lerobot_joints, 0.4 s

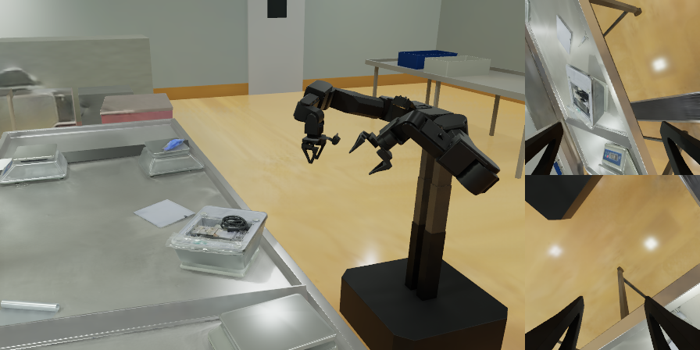R joints -103 8 102 -59 -87 84 71, 590 -11 229, -1 0 -100, 72 70 0, 60. L joints 75 -64 -41 103 35 -80 -38, 548 291 308, 62 -35 -71, -61 35 -71, 99. Torso joints 120. Base. Camera 1381 1704 843, -30 -89 -34, -95 32 0
{"right_j1.pos": -103.1, "right_j2.pos": 7.8, "right_j3.pos": 102.1, "right_j4.pos": -59.4, "right_j5.pos": -87.4, "right_j6.pos": 84.0, "right_j7.pos": 70.5, "right_grip.pos": 60, "left_j1.pos": 75.2, "left_j2.pos": -63.7, "left_j3.pos": -40.5, "left_j4.pos": 103.4, "left_j5.pos": 34.9, "left_j6.pos": -79.6, "left_j7.pos": -38.3, "left_grip.pos": 99, "t1.pos": 120.0, "forward.pos": 0.0, "left.pos": 0.0, "turn_left.pos": 0.0}

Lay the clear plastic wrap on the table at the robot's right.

{"right_j1.pos": -103.1, "right_j2.pos": 7.8, "right_j3.pos": 102.1, "right_j4.pos": -59.4, "right_j5.pos": -87.4, "right_j6.pos": 84.0, "right_j7.pos": 70.5, "right_grip.pos": 60, "left_j1.pos": 75.2, "left_j2.pos": -63.7, "left_j3.pos": -40.5, "left_j4.pos": 103.4, "left_j5.pos": 34.9, "left_j6.pos": -79.6, "left_j7.pos": -38.3, "left_grip.pos": 99, "t1.pos": 120.0, "forward.pos": 18.4, "left.pos": 7.2, "turn_left.pos": 0.3}
